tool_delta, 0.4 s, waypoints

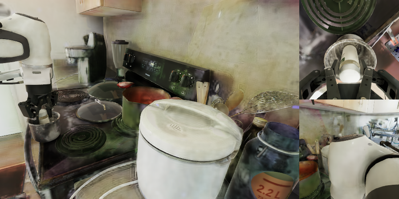R -378 326 509, -12 99 4, -23 1 -97, 53. Camera 392, 3 39 92, 100 -8 0

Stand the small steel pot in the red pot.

R500506450506501477499
